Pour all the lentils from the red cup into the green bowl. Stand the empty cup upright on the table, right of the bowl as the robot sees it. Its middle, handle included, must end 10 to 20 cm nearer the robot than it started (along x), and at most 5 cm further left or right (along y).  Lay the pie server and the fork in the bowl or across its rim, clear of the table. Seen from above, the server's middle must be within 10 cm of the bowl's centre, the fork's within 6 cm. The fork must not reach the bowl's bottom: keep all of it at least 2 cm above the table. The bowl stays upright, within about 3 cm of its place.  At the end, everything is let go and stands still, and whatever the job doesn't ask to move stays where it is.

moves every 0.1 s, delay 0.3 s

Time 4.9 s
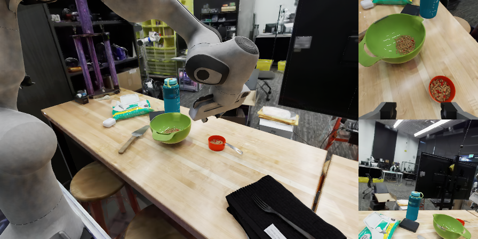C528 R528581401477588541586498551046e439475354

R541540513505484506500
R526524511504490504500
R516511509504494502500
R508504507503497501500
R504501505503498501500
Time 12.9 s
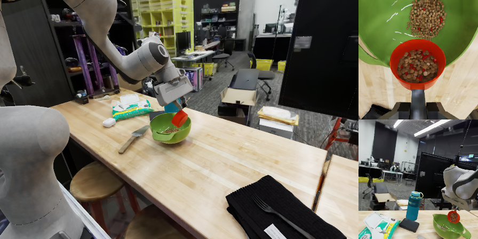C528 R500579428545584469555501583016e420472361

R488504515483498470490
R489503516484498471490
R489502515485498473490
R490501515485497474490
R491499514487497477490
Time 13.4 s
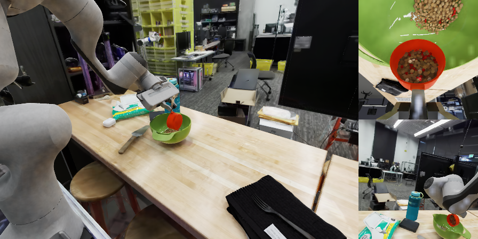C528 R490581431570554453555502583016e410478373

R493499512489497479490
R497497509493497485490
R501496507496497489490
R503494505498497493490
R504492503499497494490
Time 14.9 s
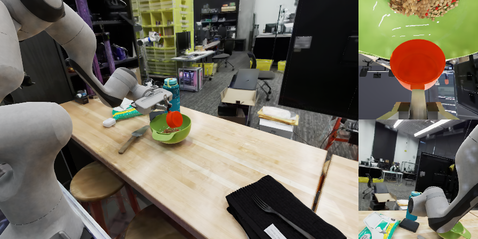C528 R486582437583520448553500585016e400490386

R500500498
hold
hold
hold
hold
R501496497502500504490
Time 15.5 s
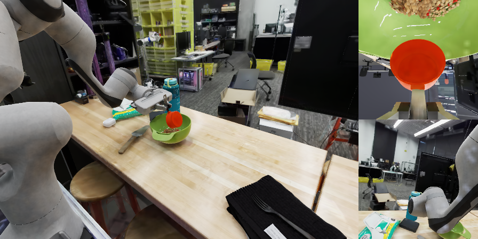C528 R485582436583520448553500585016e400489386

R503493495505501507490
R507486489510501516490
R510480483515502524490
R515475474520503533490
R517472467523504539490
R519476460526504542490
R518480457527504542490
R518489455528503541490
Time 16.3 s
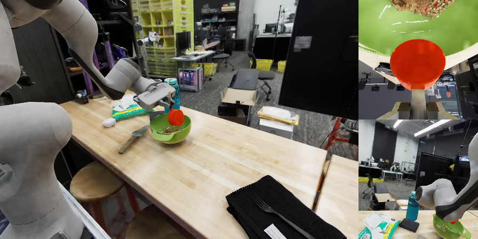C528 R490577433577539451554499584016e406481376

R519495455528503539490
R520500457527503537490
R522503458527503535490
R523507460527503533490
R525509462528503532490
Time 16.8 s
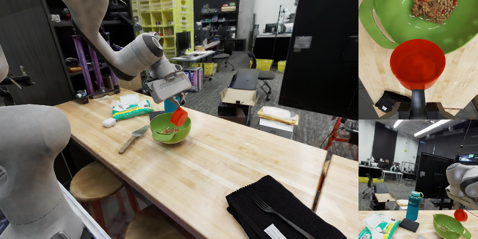C528 R501572417544583467559501580016e421468350

R527513463528503530490
R529516464527503528490
R533522464526503526490
R536528464524503525490
R540536468521502523490
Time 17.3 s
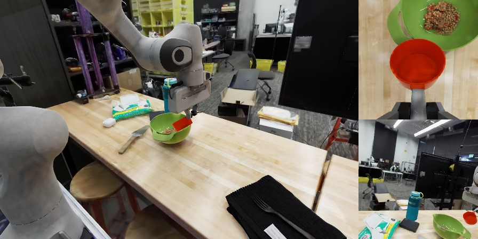C528 R509576399499600498563502577016e427467340

R542544473519502521490
R538559483515501517490
R533571490512500514490
R525577499507499508490
R519577506505498505490
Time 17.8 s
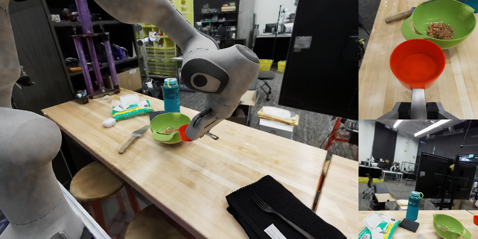C528 R517586382467589531568500574016e436472351

R515562510503498502490
R514546512504499500490
R515526511504499498490
R516512509505500497490
R516505508505500497490
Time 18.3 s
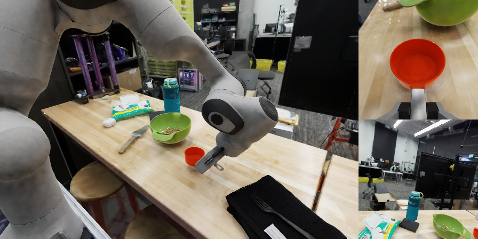C528 R520611378457583535568504574016e452487365

R515503507505501497490
R513503507505501498490
R512504507505501498490
R510504505504500498490
R507505503
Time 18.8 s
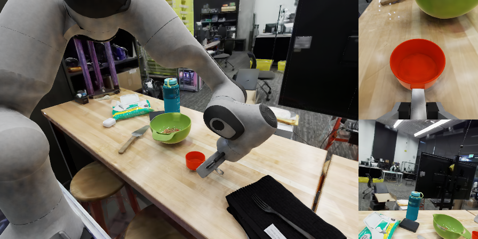C528 R521614379457583535567504574016e455491368

R504505502
R501503501
hold
hold
R499498500
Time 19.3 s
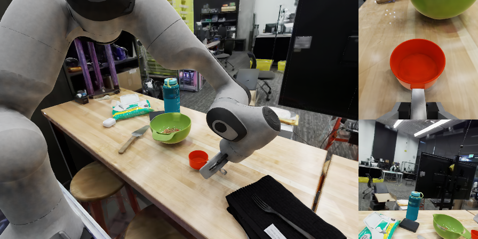C528 R524615381458582538567500574016e457492367

R499498500
R499498500
R499498500
R499498500
R499498500
R499498500
R499498500
R499498500
R499498500
R499498500
R499498500
R499498500
R499498500500500500529
R499498500500501500529
R499498500500501500527
R499499500500501500506
hold
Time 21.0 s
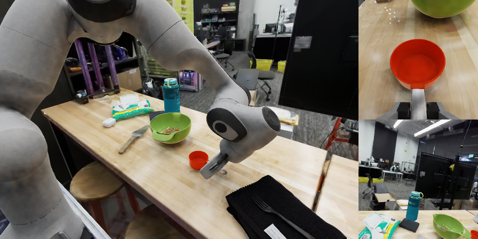C528 R524616381458583538567500574028e457493368

hold
hold
hold
hold
R499490500
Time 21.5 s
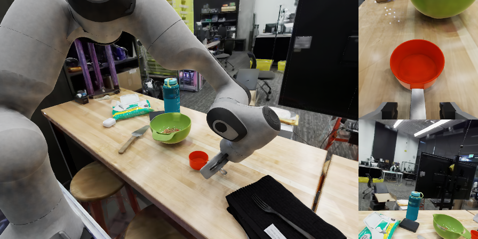C528 R524615381458583538567500574043e457492368

R500480500
R503462495499500499500
R505448490498500499500
R514451473494500496500
R522460458491500493500
R532478441487501489500
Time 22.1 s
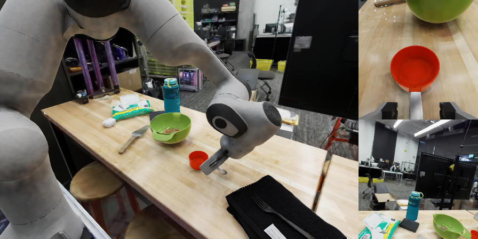C528 R525610381460583539569499573043e455490366

R540494430484502486500
R545504425482502486500
R548508423481502486500
R551509422480502486500
R554511422479501486500
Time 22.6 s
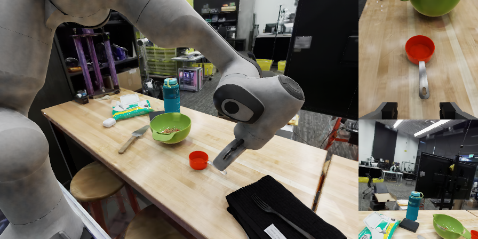C528 R536597365473591532572497569043e452483359

R554512427479500487500
R553512431479499489500
R544512445481497492500
R537512457484496495500
R526511473488495498500
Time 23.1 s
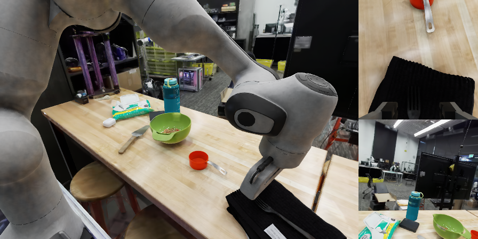C528 R552597337494599516578495563043e456485356

R519509484491495499500
R514508490493495500500
R512507492493495501500
R510506493494495501500
R510506492494495501500
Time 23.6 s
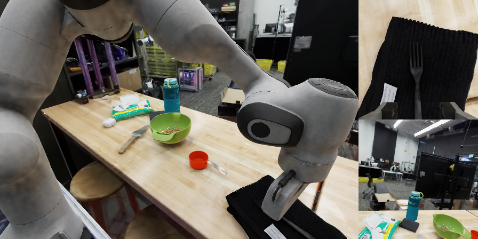C528 R560599326501600506579496562043e462490357

R509507493495496501500
R507506495496497501500
R504504497
R502502500
hold
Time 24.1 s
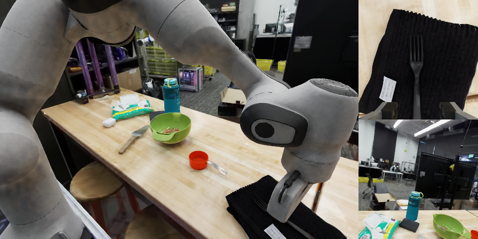C528 R562599325500600501577499564043e463491357

R499498502
R498497501
R498497501
R497497502
R497497502
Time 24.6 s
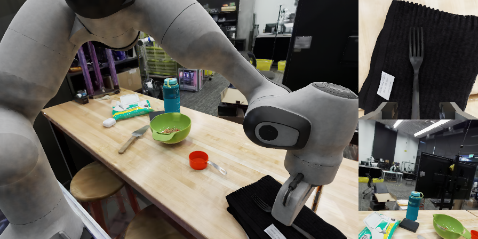C528 R563601324500600499576501565043e464493358

R497497503
R497497502
R497497502
R497497501
R497498501
R497500500
R497501500
R498502500
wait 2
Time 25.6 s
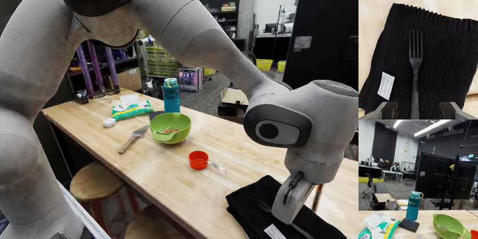C528 R563600324500600500576500565043e464493358

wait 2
R499506501500500499487
R496513503500501499487
R493525506
R490534508500501499507
R493535506
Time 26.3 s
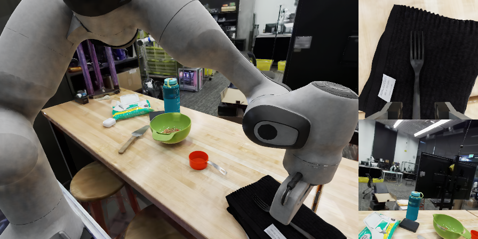C528 R562601325499600500576501565028e464492358

R497532503
R502523499
R506516497500502498500
R507512496
R507510497
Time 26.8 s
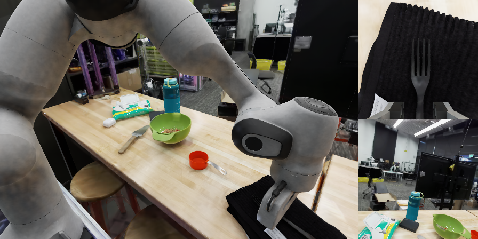C528 R558609328498600500575501566030e465493358

R507510498
R507510498
R507509498
R506507498
R506504499
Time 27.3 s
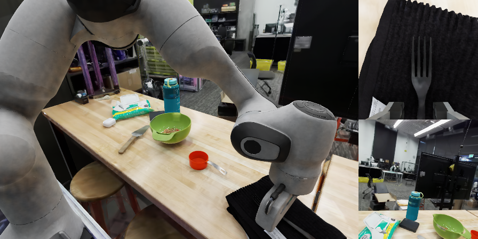C528 R558611327499600501576500565030e465494358

R504500499
R503498499
R501498499
hold
hold
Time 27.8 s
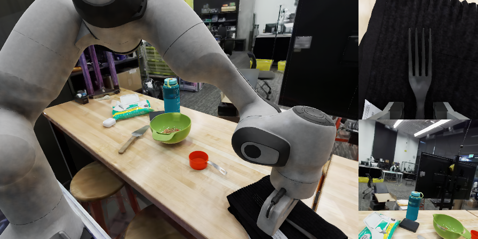C528 R560613327500600500576500565030e467496359

R498499500
R498499500
R498499501
R498500501
R498500501
R498500501
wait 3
R499499501500500500470
R499499500500500500470
R499500501500500500487
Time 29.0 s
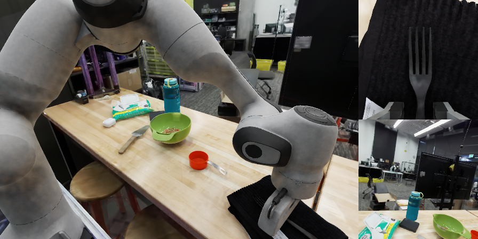C528 R560613327500600500576500565030e467497359

R499500500500500500494
R499500500500501500494
R499500500500501500494
R499489500
R499479500
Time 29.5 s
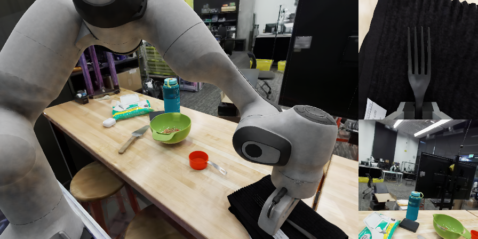C528 R560613327500600500576500565007e466496359

R495457506
R491437512
R478431531501504501494
R464433547502506500494
R448454565502508501494
R437474576502509501494
R432489581501509501494
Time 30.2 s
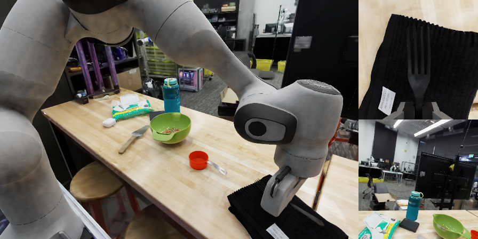C528 R560598330501600498577501564007e459490360

R433496580500509500494
R435497577500510499494
R438496576501510499494
R439494575502510499494
R441493575502509499494
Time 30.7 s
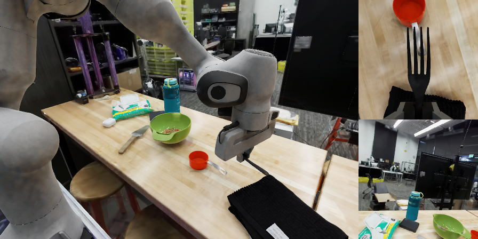C528 R540590360499600499584501554007e440477359

R442493575502509498494
R443493575502509498494
R443493577502509498494
R443494578502509499494
R445494578501509498494
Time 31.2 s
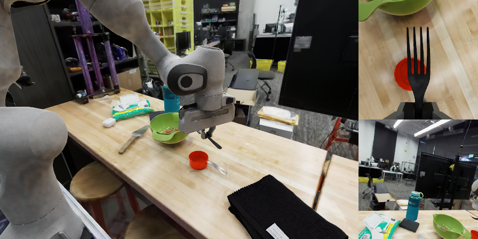C528 R518590391499600498590502543007e428472358

R447493578501509498494
R455492571501509498494
R463493564500508498494
R477502545499506498494
R488510530498505498494
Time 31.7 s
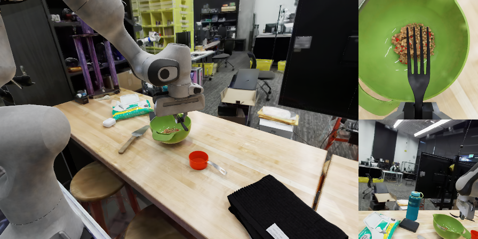C528 R495590421498600500595502532007e421471360

R498512516498503498494
R503509509499503499494
R505505508
R505501508
R505499508
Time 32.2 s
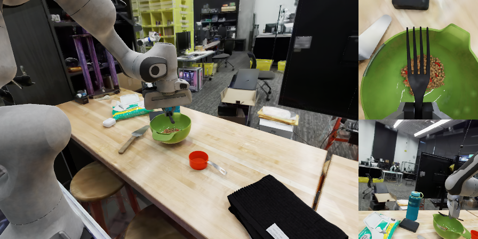C528 R485591435499600500596501527007e418473364

R505499507
R504500506
R502501504
R501502502
R500502501
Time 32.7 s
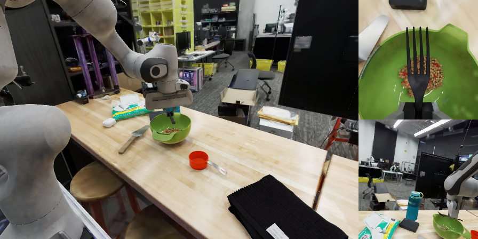C528 R486591436499600500597501526007e418474366

hold
hold
hold
hold
hold
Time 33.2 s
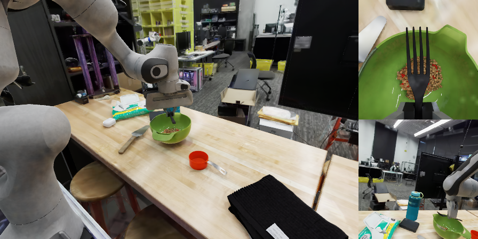C528 R486592436500600500597501525007e418475367

R499510501
R499521503
R499536502
R500548501
R502549499498497499494
R503544499498497499494
R504527500499497499494
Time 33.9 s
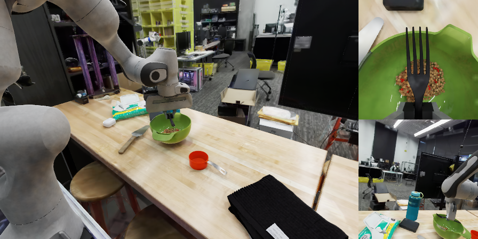C528 R485597438499600502597501523007e419476370

R504512502500497499494
R503501503501497500494
R502498502
R501499501
R501499501
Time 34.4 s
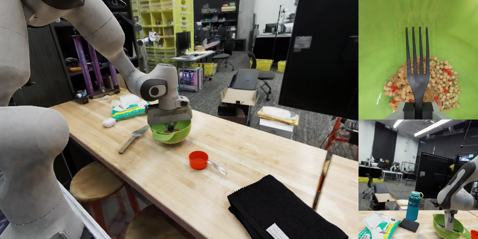C528 R486610437500600499597500523007e420483379

R501499502
hold
hold
hold
hold
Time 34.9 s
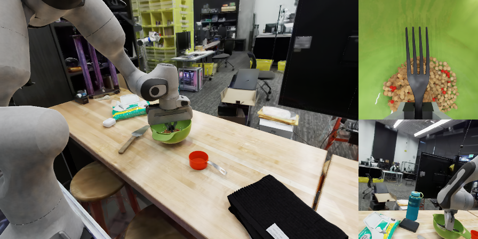C528 R486610437500600500597500525007e420483379

hold
R500500499500500500538
R500500499500500500538
R500500499500500500532
R500500499500500500510
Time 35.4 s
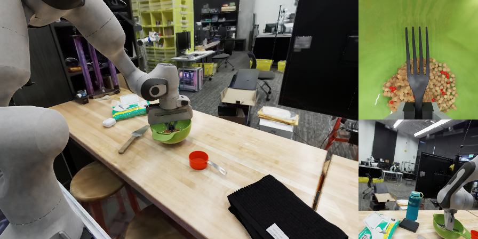C528 R486610437500600500597500526010e420483379

hold
hold
hold
hold
hold
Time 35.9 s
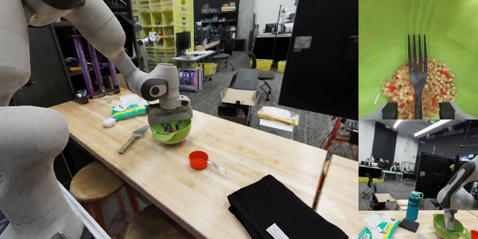C528 R486610437500600500597500526042e420482378

R499491500
R499482500
R498460499
R497439498
R485427492498504500505
R473423487499508501505
R453442477498514502505
R437463466497518502500
R424487458496522502500
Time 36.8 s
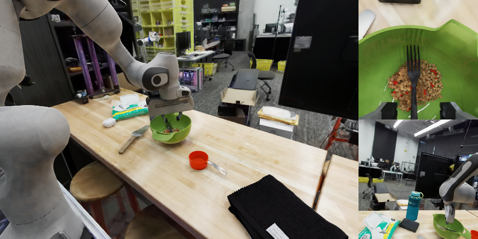C528 R487597439502600500597498525045e419478371

R417501454496524502500
R416508453497524502500
R417509454497524502500
R422515458498523502500
R426521461499522501500
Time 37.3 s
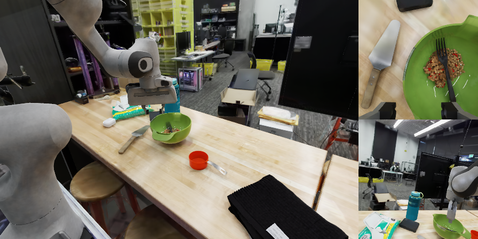C528 R467587431501600494600499500047e418468351

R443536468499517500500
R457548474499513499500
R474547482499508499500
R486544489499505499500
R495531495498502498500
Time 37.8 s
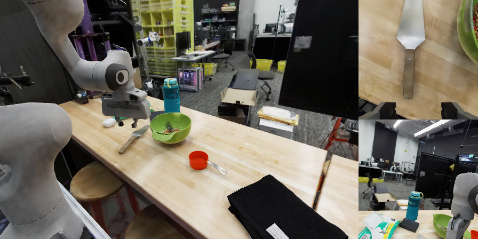C528 R441596419497600491596501473047e419465341

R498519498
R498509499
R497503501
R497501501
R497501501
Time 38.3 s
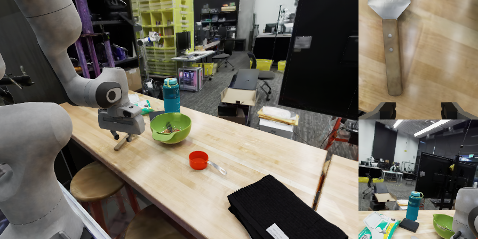C528 R437608415496600491594500467047e414467350

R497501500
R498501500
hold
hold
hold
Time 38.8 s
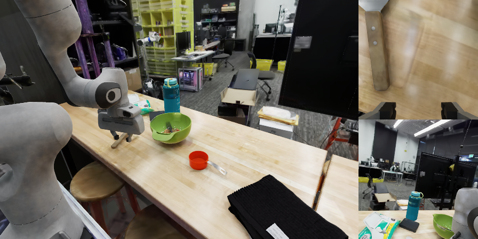C528 R436608415497600491594500467047e414467351

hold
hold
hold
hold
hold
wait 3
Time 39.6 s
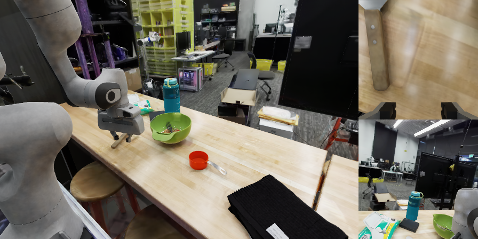C528 R436608415497599490595500467047e413468352

R497501508
R494501515
R489503531500498500500
R484506544499497500500
R481511555498496499500
R480515561498495499500
R486526551498496499500
R493535539497497499500
